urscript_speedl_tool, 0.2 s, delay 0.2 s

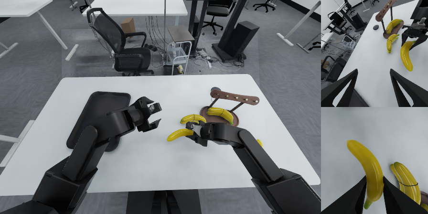R 145 524 150, -53 81 24, 29 -9 95, 34. L -23 378 202, 60 57 55, 38 40 -83, 75. Base. Camera 626, 0 86 51, 100 0 0

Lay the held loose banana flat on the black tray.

speedl(in_tool([0.065, 0.019, 0.032, -0.19, -0.01, -0.03]), a=5) # right
rq_move(255) # right
speedl(in_tool([-0.057, 0.021, -0.017, -0.08, 0.02, -0.03]), a=5) # left
rq_move(60) # left
set_base([0.000, 0.000, 0.00])
